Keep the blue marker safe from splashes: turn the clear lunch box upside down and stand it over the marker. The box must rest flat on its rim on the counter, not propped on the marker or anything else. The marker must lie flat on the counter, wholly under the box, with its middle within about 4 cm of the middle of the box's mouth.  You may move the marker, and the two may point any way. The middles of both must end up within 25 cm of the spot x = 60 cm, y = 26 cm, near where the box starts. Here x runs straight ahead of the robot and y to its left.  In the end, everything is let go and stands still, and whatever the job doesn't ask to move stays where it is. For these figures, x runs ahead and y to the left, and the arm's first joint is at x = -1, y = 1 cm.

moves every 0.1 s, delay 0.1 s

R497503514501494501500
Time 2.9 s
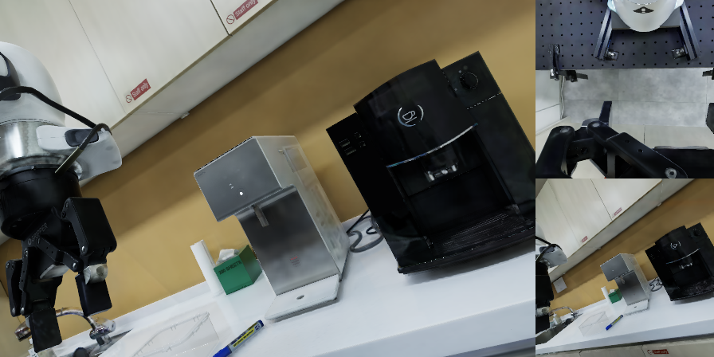C499 R442512322501595469409514539088e406438229

R494506529502489502500
R491508539502485502500
R488508546501483503493
R487507550501481504493
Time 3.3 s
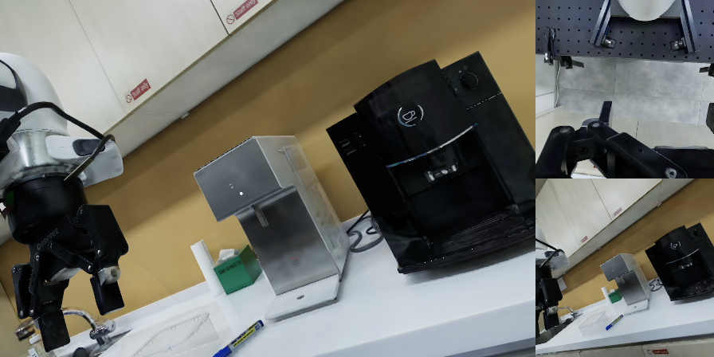C499 R440515328504596472406513531087e408436232

R488505551501482504495
R488505552501481504500
R488505553501481505500
R488505551501481505500
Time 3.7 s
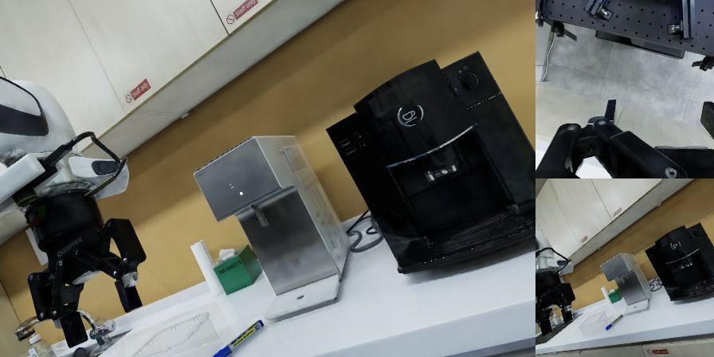C499 R437517341506597475401510513081e413430241

R488505552501481504493
R488506553501481504493
R488505552501482504495
R489506552501481504500
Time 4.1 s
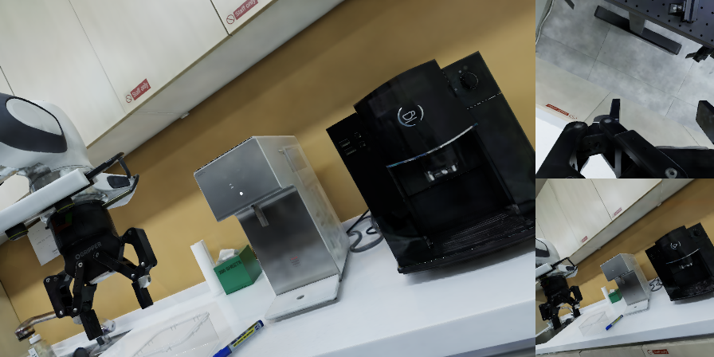C499 R433520355507597478400506495074e417426253

R490506553502481503500
R491506552502481503500
R491506552502481503492
R491506553502480502492
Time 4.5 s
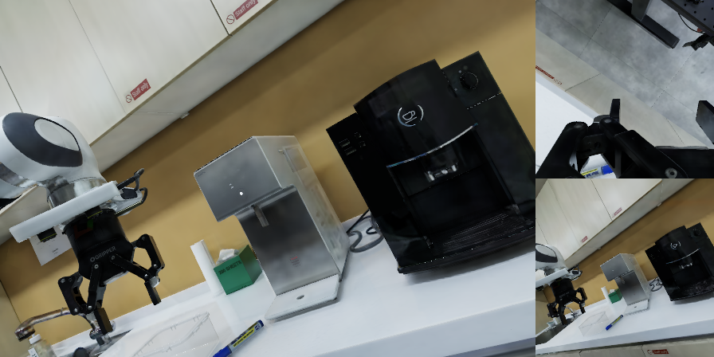C499 R430523368507598482403503478073e420424264

R492505552502481502495
R492506553502480502500
R492506554502480502500
R492506553502481502500
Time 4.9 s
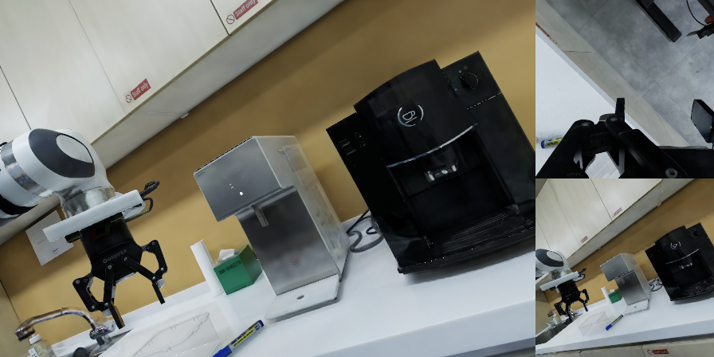C499 R426525381507599486408500461066e422423276

R492507554502480502493
R491507555502480502493
R492507553502481501495
R491507554502481502500
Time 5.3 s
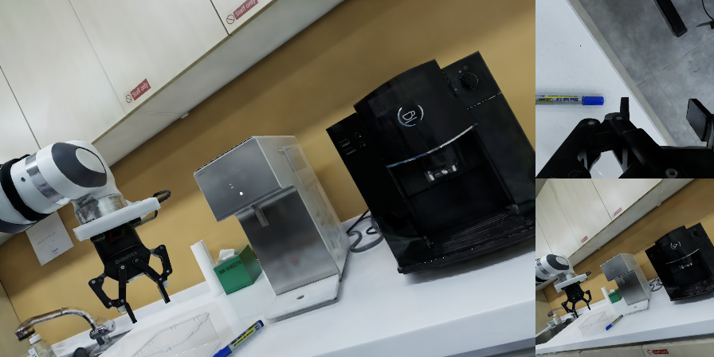C499 R423528395506599489417499444059e423425287

R491507555502480502500
R492506554502480502500
R492506556503480502493
R491507557503480502493
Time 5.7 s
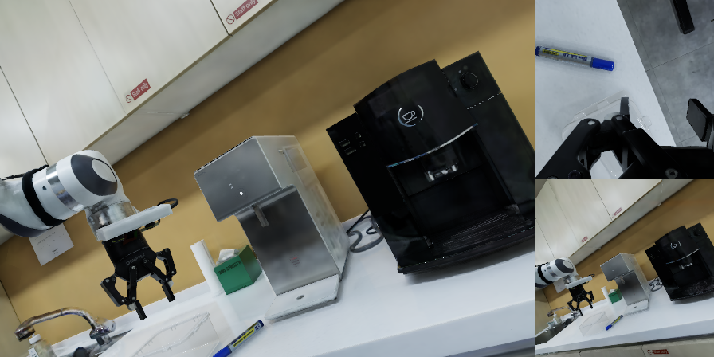C499 R420530408505600492429498430058e425428298

R491507555503481502495
R491507555503481502500
R491507555503481502500
R491507553503482502500
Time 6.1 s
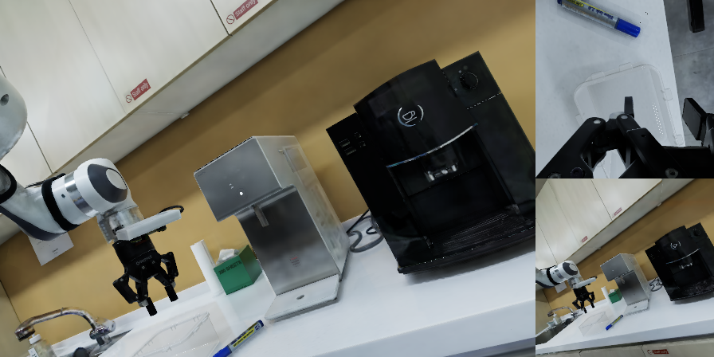C499 R417533421504600496442498418052e426432309

R494504542502486501500
R495503537502488501492
R496502533502489501492
R496500530502490501495
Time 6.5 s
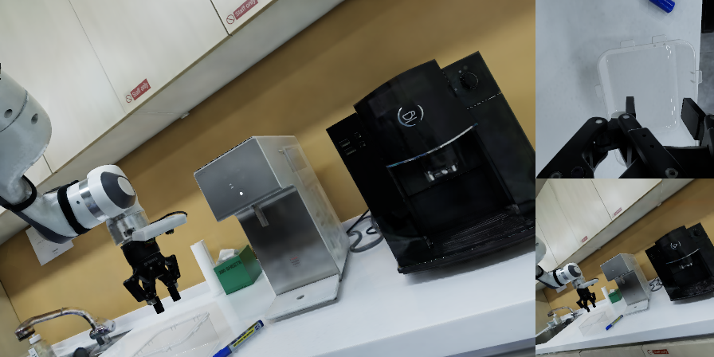C499 R415535432502600498454499411047e426437318

R497500526501491501500
R498500523501492500500
R499500519500493500500
R499499517500493500500
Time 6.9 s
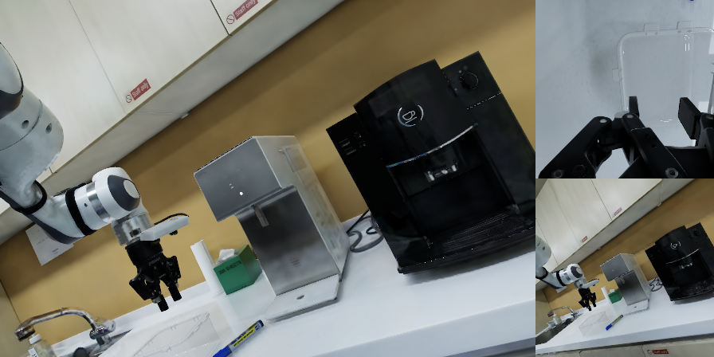C499 R413536438501600500460500408044e427441322

R499498515500494500500
R499498514500494500500
R499498512500495499500
R500497509499496499500
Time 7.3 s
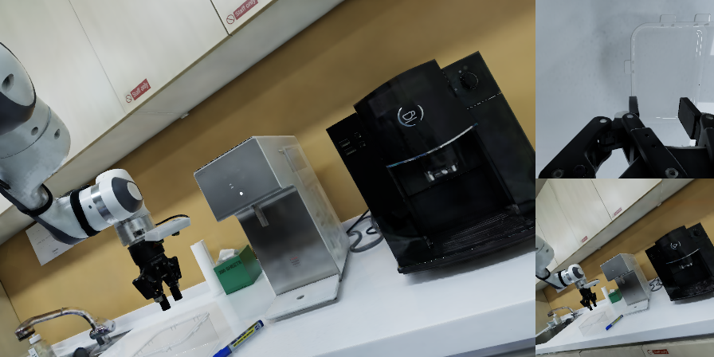C499 R413537441500600501464501407044e427443325

R501497506499497499500
R501496504499497499500
R502496502
R502496502
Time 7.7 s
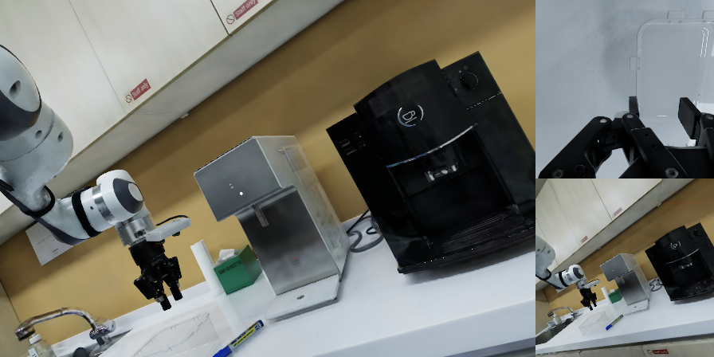C499 R412537443500600501466501406044e427444326

R502496501
R501497502
R501498501
hold
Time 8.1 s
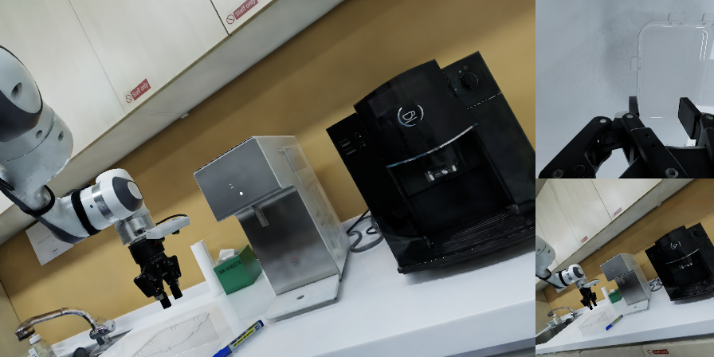C499 R413536443500600501467501405044e427444326

hold
hold
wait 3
R499514505
R498527509
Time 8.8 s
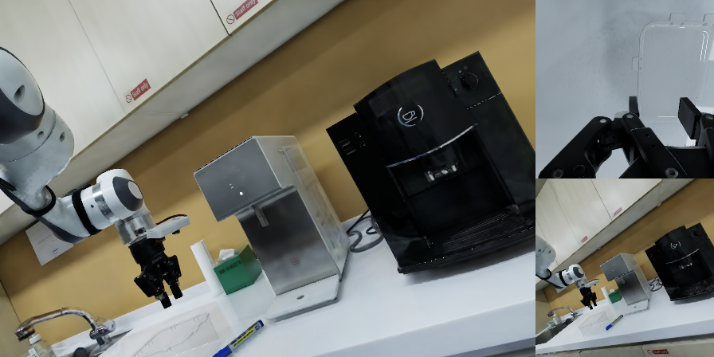C499 R413537443501600500468500405044e427445327

R497533512
R496536513
R496533513
R496527511502502500500
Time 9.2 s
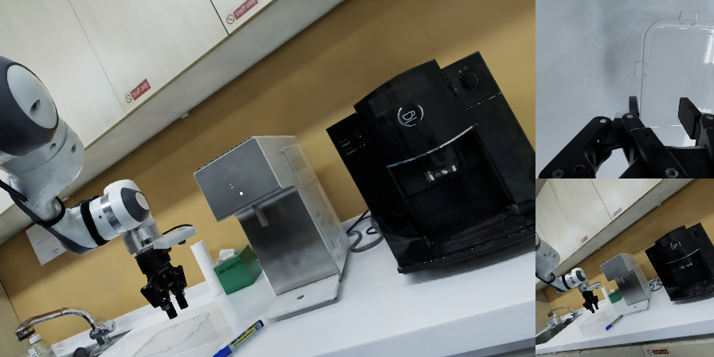C499 R413545444501600498469498405044e427448330

R497517510503502500500
R498512509503502500500
R498510508503502500500
R498510507503502500500
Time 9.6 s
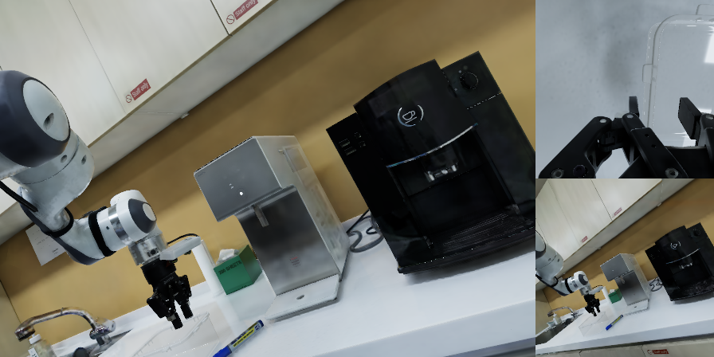C499 R412551445500600498469498405044e428451333

R498511506503502500500
R499512506503502499500
R499512505503502499500
R499512505503502499500
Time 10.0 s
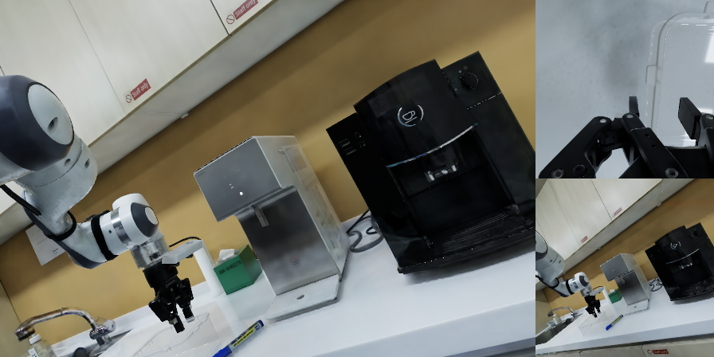C499 R412554446500600498469498405044e428452334

R499510504503503499500
R499507504503503499500
R499504503503503499500
R499502503503503499500
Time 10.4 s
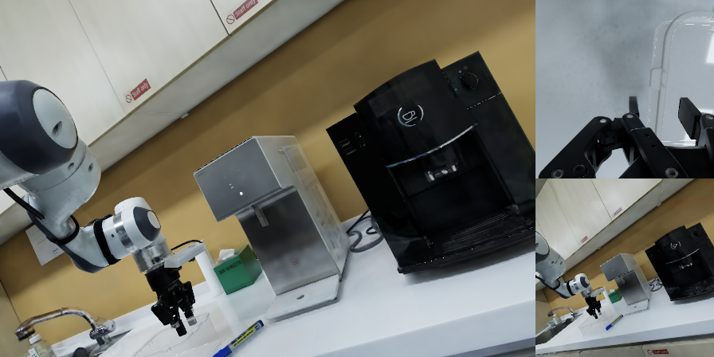C499 R412556446500600498469498405044e428453335

R499501503503503499500
R499501503503503499500
R499502501
R501502499
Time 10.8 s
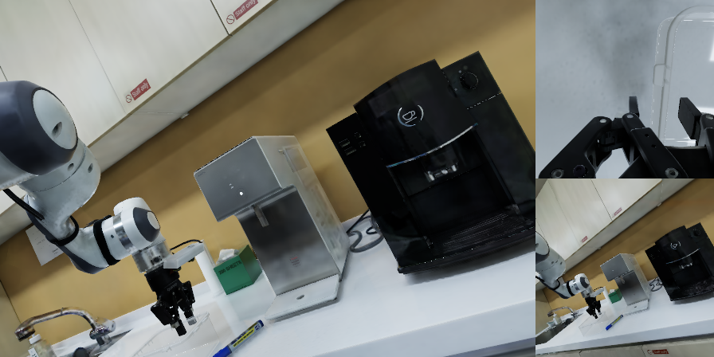C499 R411556447500600500468500405044e428453335

R502502498
R502500497
R502498497
R501497498
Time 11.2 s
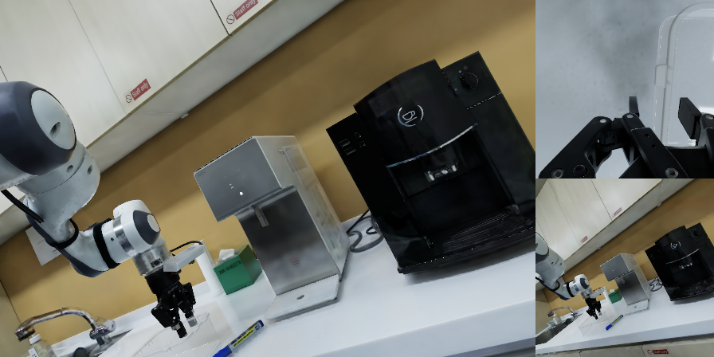C499 R412558447501600500466501406044e427453335

R500496498
R500497498
R500498498
hold
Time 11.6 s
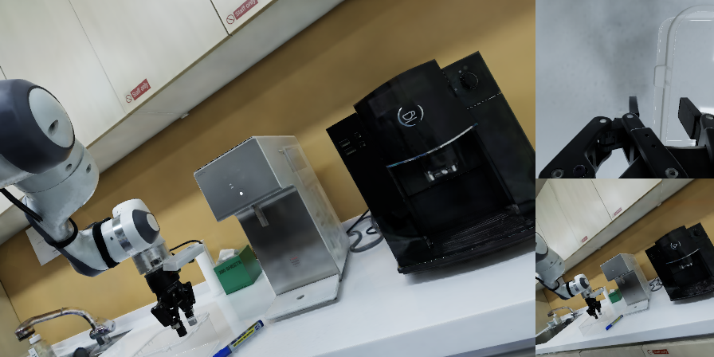C499 R412557447501600501466501406044e427452334

hold
hold
hold
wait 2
R500500500500500501460
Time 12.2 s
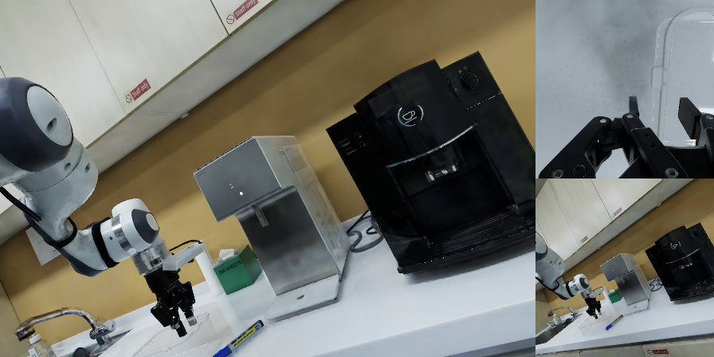C499 R412557447501600501467501406044e427452334

R500500500500500501460
R499500500500500501460
R499500500500500501469
R499500500500500501479
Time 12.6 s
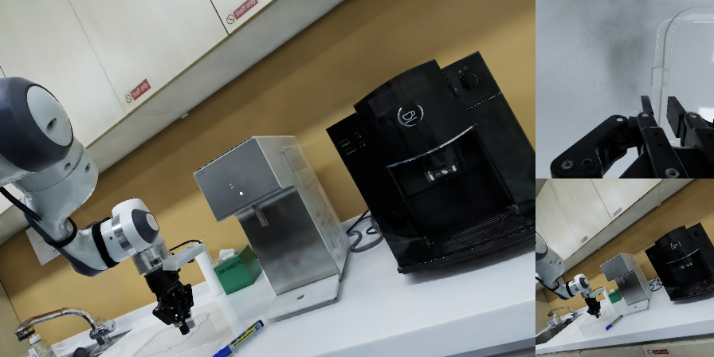C499 R412557447501600501467501406017e427452334

R499500500500500501488
R499500500500500501495
R499500500500500501495
R499500500500500501495
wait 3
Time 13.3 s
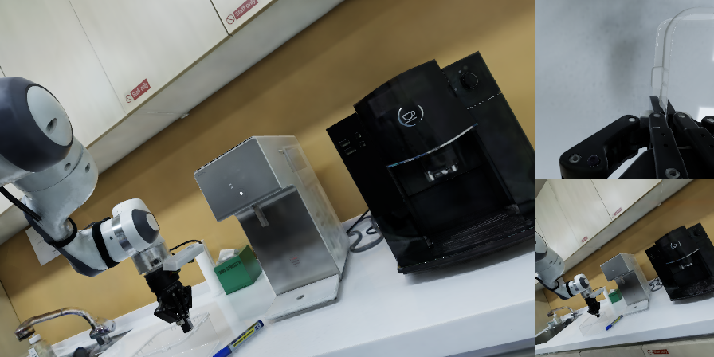C499 R412557447501600501466501406006e427452334

hold
R499484501505502496495
R499469502510505491495
R496460501514508486495
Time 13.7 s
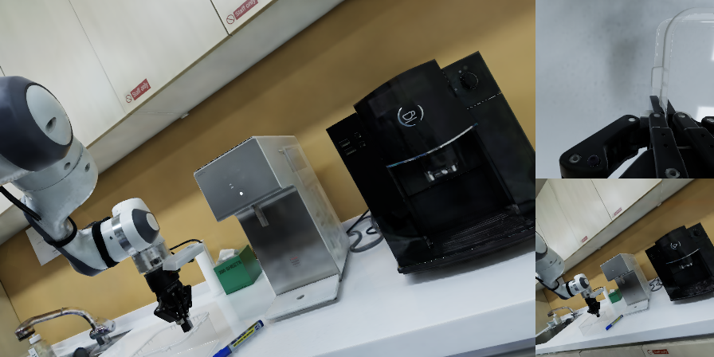C499 R412556447501600503465503406006e427451333

R494457499517510483495
R488461498518511481495
R485467499519512481495
R482474501519512482495
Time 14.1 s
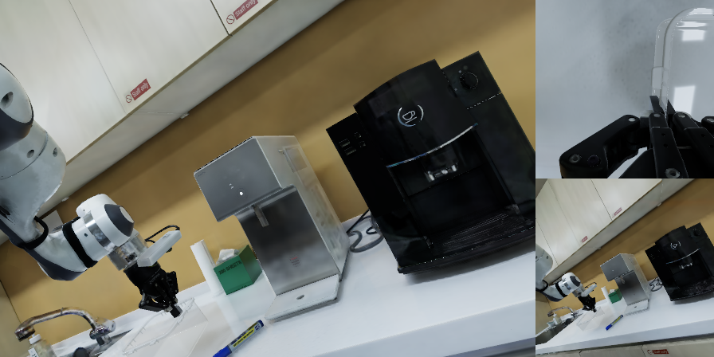C499 R408545449516597518459523412006e422444326

R480477504519512482495
R478480507520512482495
R476480510520511483495
R474482511520511483495
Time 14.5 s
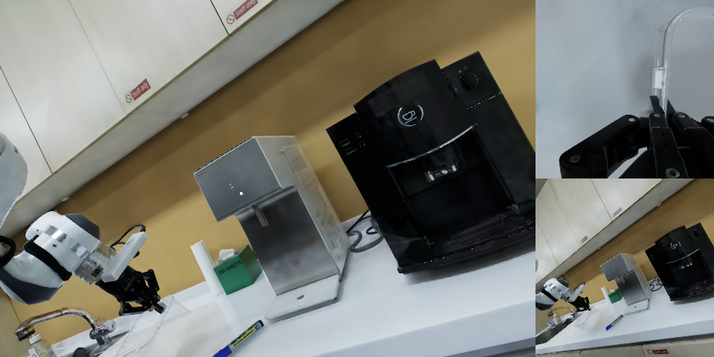C499 R401539450534588532456546423006e414441322

R474482512520512482495
R475484513520513481495
R474486517521513481495
R474488521522513481495
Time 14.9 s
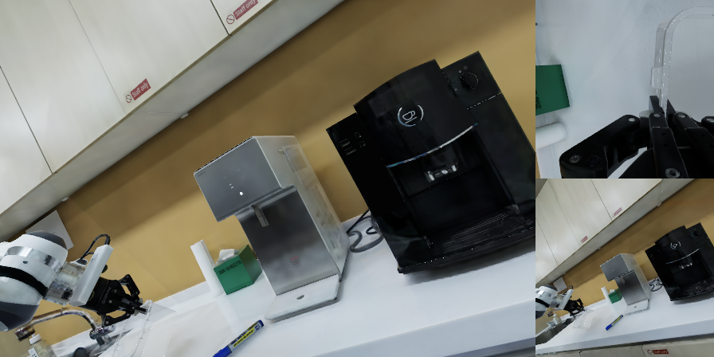C499 R392535450550575543457565437006e406442321

R475489523522513481495
R478491524523513480495
R479492524523513480495
R483495522524512480495
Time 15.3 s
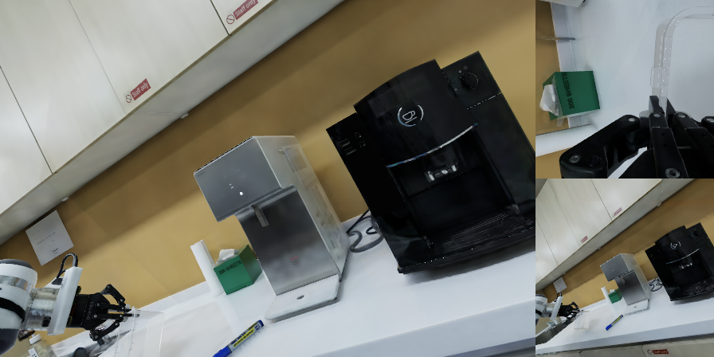C499 R385534451566557548463581455006e396449323

R486498520524512480495
R490501518523511481495
R492501517521510483495
R492500516519508485495
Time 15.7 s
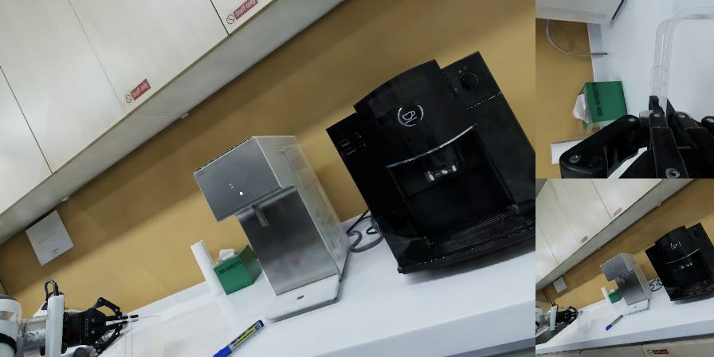C499 R383536453580537548473593474006e386459327

R492499514515505489495
R492501512512503491495
R493502511509502494495
R493503509507501495495
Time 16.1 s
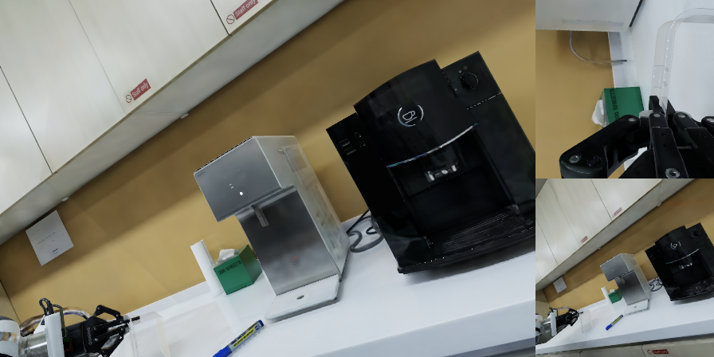C499 R383538455585525547480597485006e381468330

R493504508507501496495
R493504507506501496495
R493504506506501496495
R493504506505500497495
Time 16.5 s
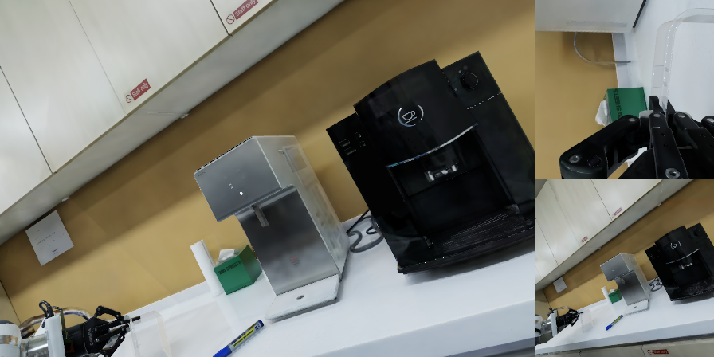C499 R383538455586523546481597486006e380470330

R493504506505500497495
R493504506505500497495
R493504506505500497495
R494504505504500498495
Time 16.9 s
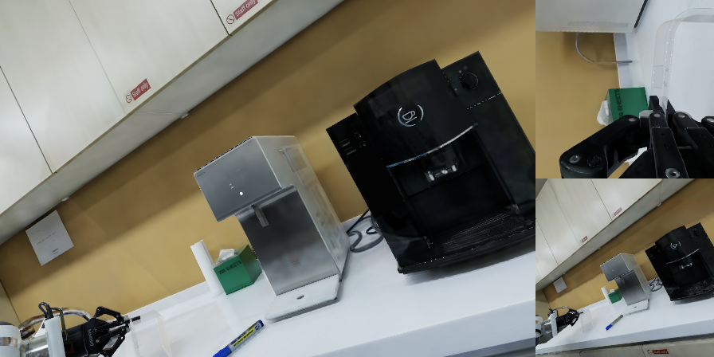C499 R383538456586522546482598488006e380471331

R494503504504500498495
R496503503
R496503503
R497502502
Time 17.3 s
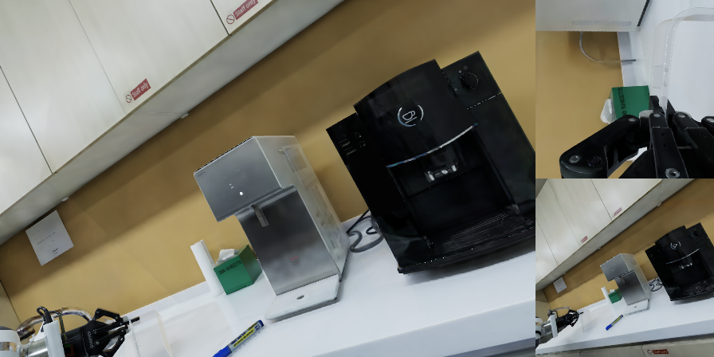C499 R382538456586519546484598490006e379473331

R498502502
R498502502
R498502501
R498502501
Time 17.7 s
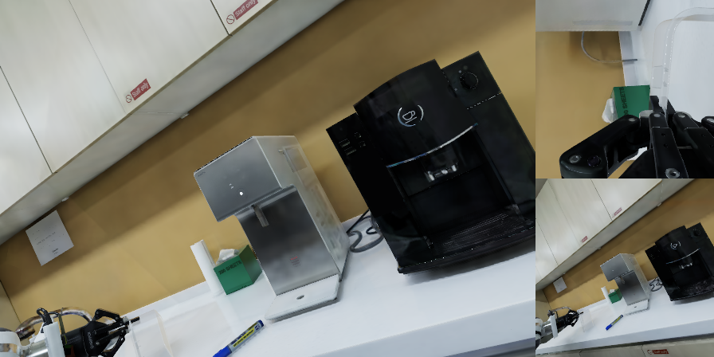C499 R382539456587518546484598491006e378474331

R499502501
R499502501
R499502501500499500531
R498502501500499500531
R498502501500499500528
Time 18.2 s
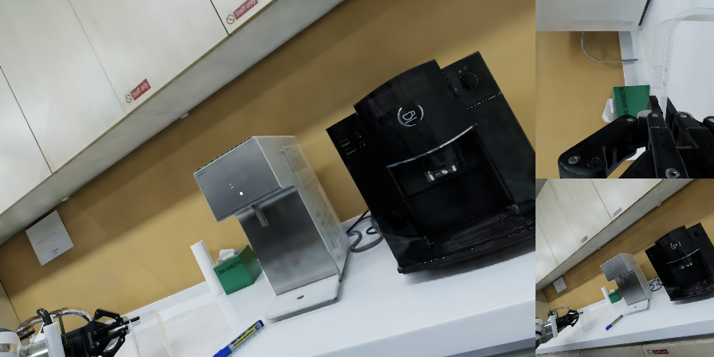C499 R382539456587518546484598491013e378474331

R498498501500499501519
R498493502500499501511
R498491502
R499493501
